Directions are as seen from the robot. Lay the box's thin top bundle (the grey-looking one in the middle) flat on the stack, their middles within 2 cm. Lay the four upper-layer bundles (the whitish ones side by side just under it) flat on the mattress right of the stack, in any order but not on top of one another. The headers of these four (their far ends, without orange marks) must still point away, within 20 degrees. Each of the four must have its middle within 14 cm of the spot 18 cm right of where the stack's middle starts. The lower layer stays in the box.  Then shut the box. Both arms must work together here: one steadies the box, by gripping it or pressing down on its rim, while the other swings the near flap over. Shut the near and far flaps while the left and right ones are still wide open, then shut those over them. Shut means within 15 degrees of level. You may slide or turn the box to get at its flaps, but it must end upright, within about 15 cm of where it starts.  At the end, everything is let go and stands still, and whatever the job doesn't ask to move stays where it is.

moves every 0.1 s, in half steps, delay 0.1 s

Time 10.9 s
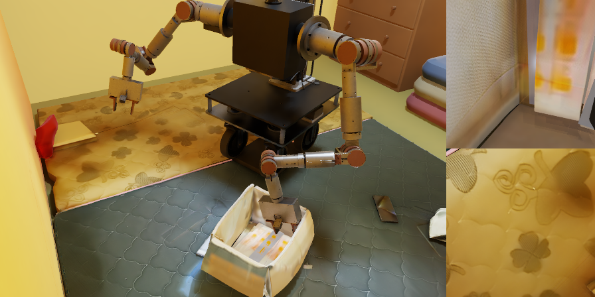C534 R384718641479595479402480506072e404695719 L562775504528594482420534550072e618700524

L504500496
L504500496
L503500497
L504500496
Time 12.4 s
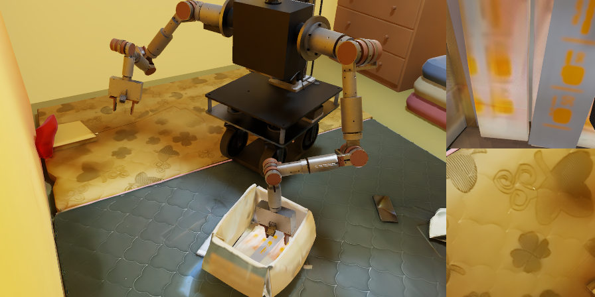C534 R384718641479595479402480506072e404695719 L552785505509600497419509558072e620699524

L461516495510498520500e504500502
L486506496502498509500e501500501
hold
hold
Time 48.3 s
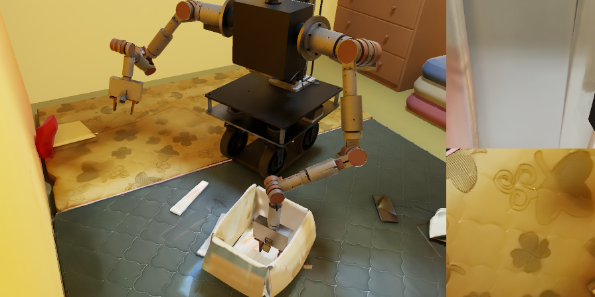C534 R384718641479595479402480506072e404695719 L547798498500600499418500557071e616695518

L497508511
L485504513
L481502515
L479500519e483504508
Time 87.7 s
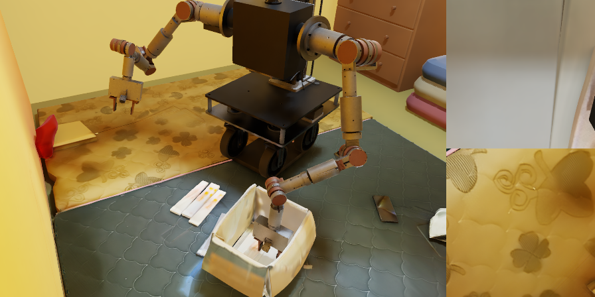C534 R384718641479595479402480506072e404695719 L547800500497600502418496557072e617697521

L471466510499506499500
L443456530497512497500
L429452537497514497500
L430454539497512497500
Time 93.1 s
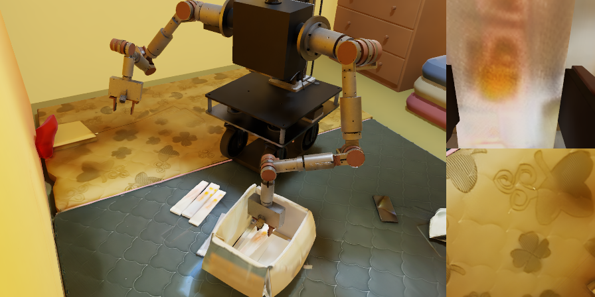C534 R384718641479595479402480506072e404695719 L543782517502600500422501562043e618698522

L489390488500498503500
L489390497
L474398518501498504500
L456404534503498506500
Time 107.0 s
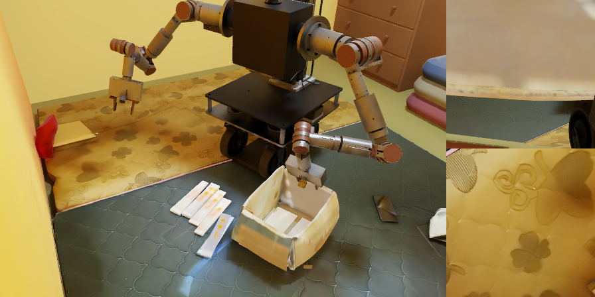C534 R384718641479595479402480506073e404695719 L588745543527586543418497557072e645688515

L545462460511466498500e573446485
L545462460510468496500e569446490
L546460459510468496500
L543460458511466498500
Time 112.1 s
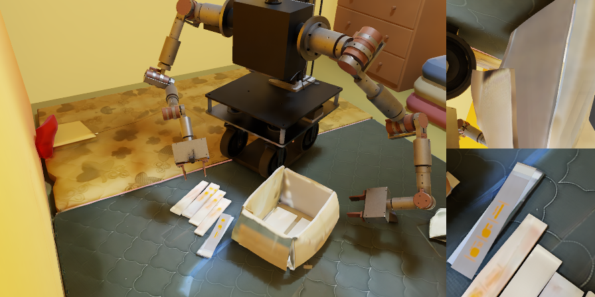C534 R481749554522565427403512481073e435699679 L633778543422547542468527409072e687687565

R655496469476480497500e539482451
R646492479476478497500e536480454
R631490487476478497500e533480456
R618488494477478499500e532480461
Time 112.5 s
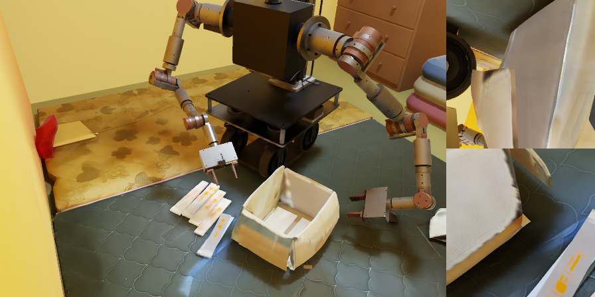C534 R508748549534552421406510466073e442696670 L633778543422547542468527409072e687687565

R603488501479480500500e530480465
R592486506480482499500e526480469
R577486508483482499500e524482473
R563488508484484501500e520484477
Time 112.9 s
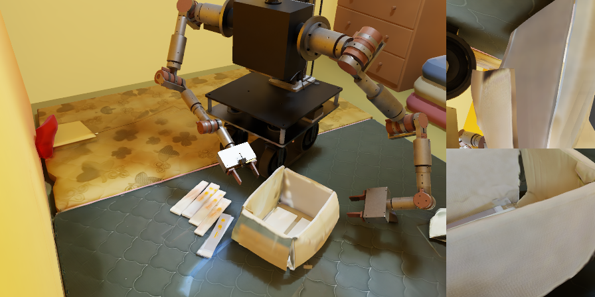C534 R530745549546539420412504452073e448692664 L633778543422547542468527409072e687687565

R548492508489488499500e517488482
R534494507493490501500e511490488
R517496504496494501500e506494492
R506498500e503498497
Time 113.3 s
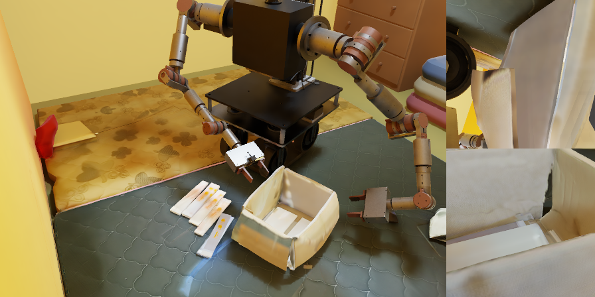C534 R539744551552533421417501445073e450690660 L633778543422547542468527409072e687687565

hold
hold
hold
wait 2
R507506493500500500460
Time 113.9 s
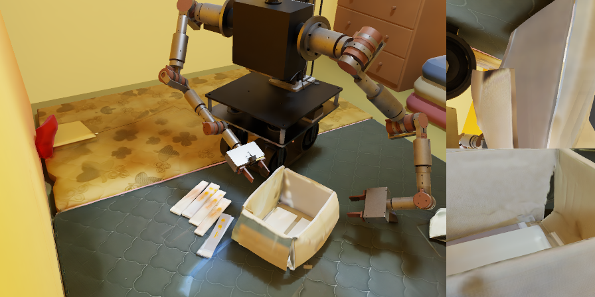C534 R539744551553532422417501444073e451689660 L633778543422547542468527409072e687687565

R516510488500500500460
R518510487500500500460
R515510487500500500464
R513510491499500501478
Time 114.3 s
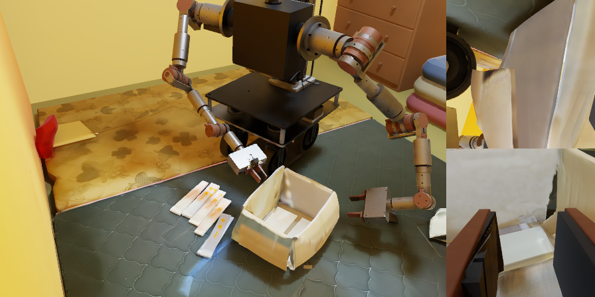C534 R542746548553532421417501445012e455688657 L633778543422547542468527409072e687687565

R513508491
R510508491
R509508492
R507508493
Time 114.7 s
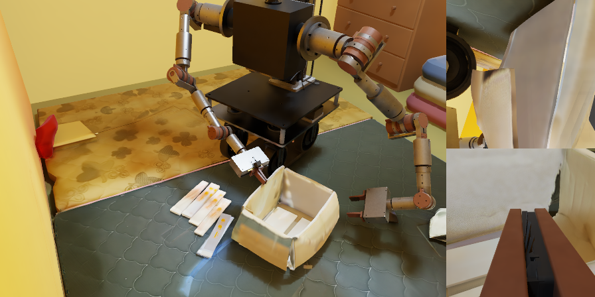C534 R544748547553532421417500445000e461686655 L633778543422547542468527409072e687687565

R509506495
R506504495
R504506496
R501508499
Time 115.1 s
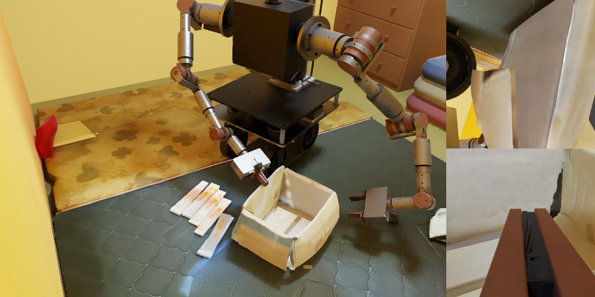C534 R545749545553532421417500445000e464684654 L633778543422547542468527409072e687687565

R501508499
R501508499
R500508500
R500506500
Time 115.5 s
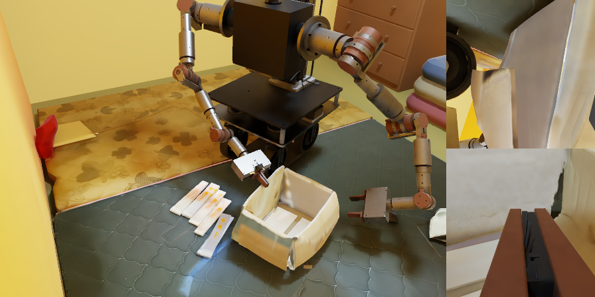C534 R546750545553532421417500444000e466684653 L633778543422547542468527409072e687687565

R500504500
R500506500
R500506500
R500506500
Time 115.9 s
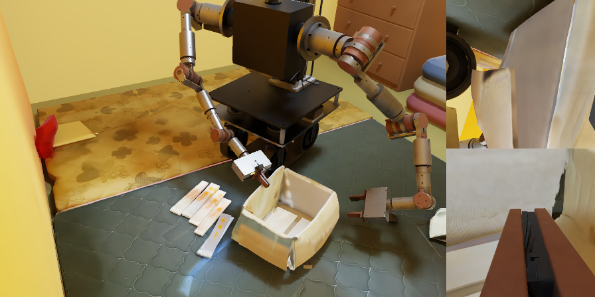C534 R546750545553531421417500444000e468684653 L633778543422547542468527409072e687687565

R500506500
R500508500
R499508501
R499508501
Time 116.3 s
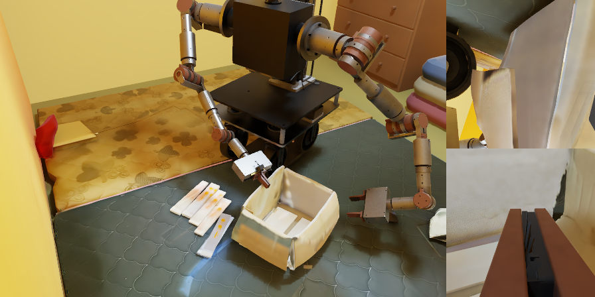C534 R547751544553531421417500444000e470685654 L633778543422547542468527409072e687687565

R499508501
R500508500
R499508501
R499508501
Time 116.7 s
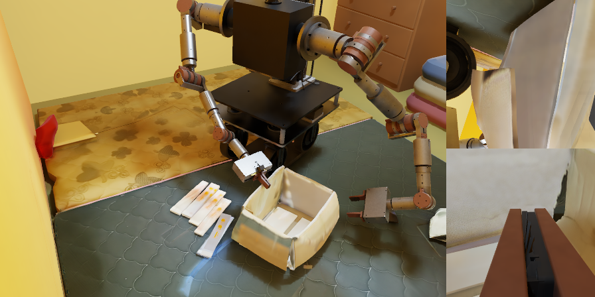C534 R547751544554530421417500444000e471685655 L633778543422547542468527409072e687687565

R499506501
R497506503
R497506503
R499504501
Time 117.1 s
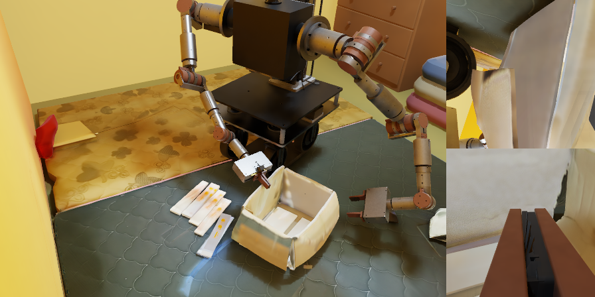C534 R547751544554530421417500444000e472686655 L633778543422547542468527409072e687687565

R499504501
R497506503
R497506503
R499506501 L491504508
R499504501 L484508515
R497504503 L481510517499498501500
R497506503 L479510519
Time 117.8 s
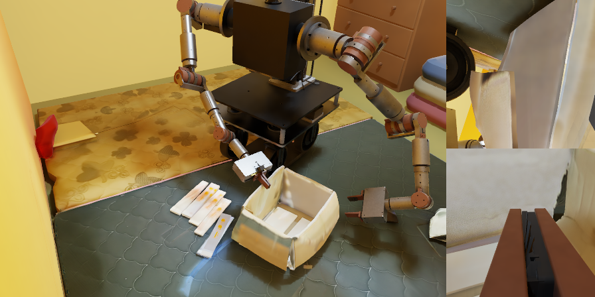C534 R547751544553530421417499444000e472686655 L631779545422547541468527409072e687688566

R499506501 L484508515
R499506501 L485508513
R497504503 L482510516
R497504503 L479510519
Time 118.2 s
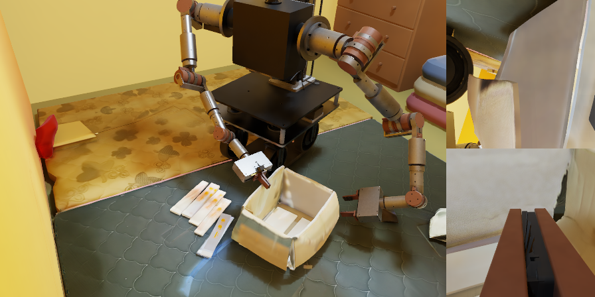C534 R547751544553530421417499444000e472686655 L627781548421547540469526409072e686689570

R496506501 L479510519
R499506501 L485506513
R499506501 L485502513
R499504501 L481500517
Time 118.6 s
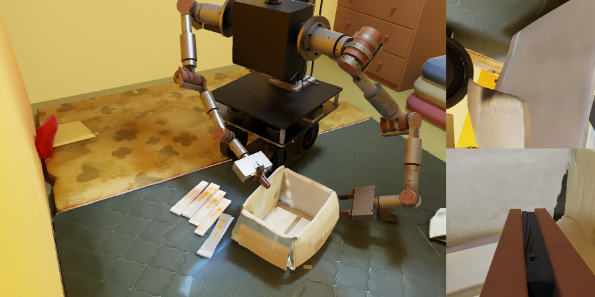C534 R547751544554530421417500444000e471686656 L624782551421547540469526409072e685690572

R499504501 L478500520
R499506501 L478500520
R497506503 L479500519
R497504503 L481500517
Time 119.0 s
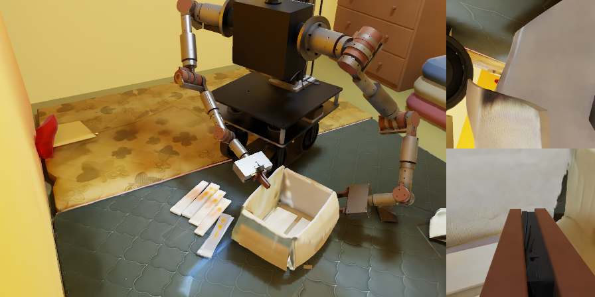C534 R547751544554530421417499444000e472686655 L618782555421547540469526409072e686689577

R496506501 L509464534500502500500
R499506501 L537428553500506500500
R499504501 L544426552501510499500
R496506501 L535436542500514500500
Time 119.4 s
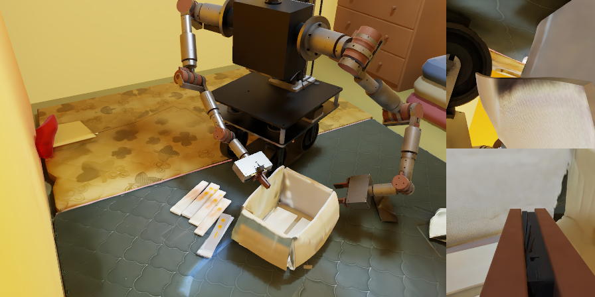C534 R547751544554530421417500444000e472686656 L622773563423547543465526410072e691684582

R497506503 L523428528504512499500
R499504501 L515418519509510498500
R499504501 L505414503505510503500
R497506503 L498412491505510506500
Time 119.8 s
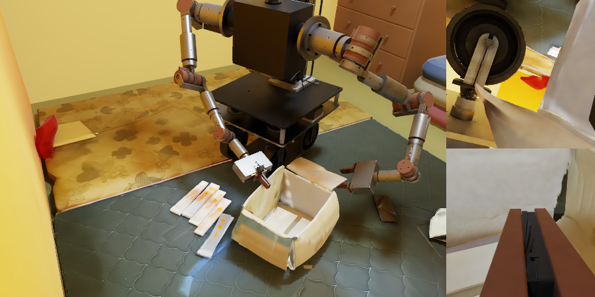C534 R547751544554530421417500444000e471686656 L625757568427545551458530414072e699674584

R496506501 L486420475504510504500
R499504501 L477430462501510504500
R499504501 L478456466500506503500
R497506503 L481480476
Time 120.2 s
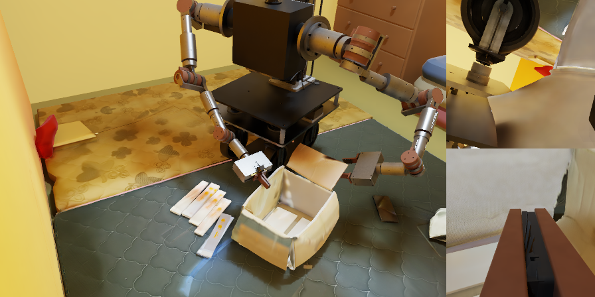C534 R547751544554530421417500444000e471686656 L623741563429541557451531418072e702668579

R497506503 L483488481
R497506500 L483488481
R499504501 L484488479499500499500
R497504503 L484488479
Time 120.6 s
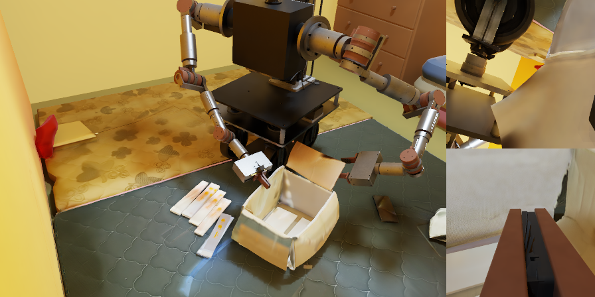C534 R547751544554530421417500444000e472686656 L619738559430541558451531418072e702669574

R497506503 L485488481
R499506501 L489492488
R499504501 L488494487497502497500
R497504503 L484494482
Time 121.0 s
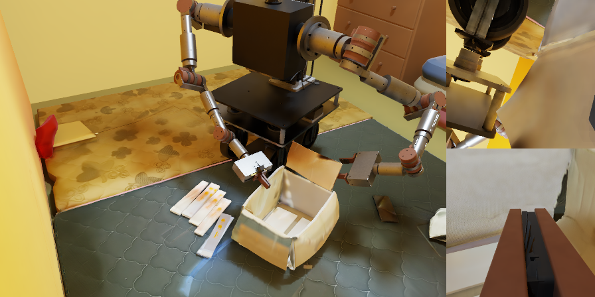C534 R547751544554530421417500444000e472686656 L617736556430542558451531418072e702669572

R497506503 L481494479497502497500
R499506501 L481496479496502496500
R499504501 L480494481495504497500
R497504500 L480494481
